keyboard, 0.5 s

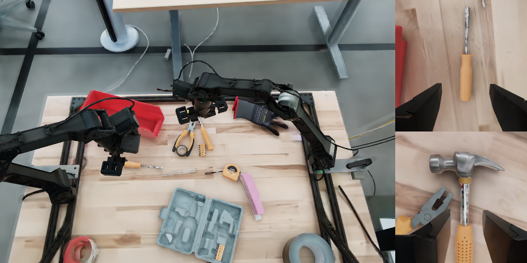R 24 1001 560, -4 99 10, 94 1 33, 26. L -229 916 375, 19 98 6, -10 8 -99, 47. Camera 1052, 1 89 45, 100 -1 0

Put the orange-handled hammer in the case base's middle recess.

R> d2 f26 s6 x8
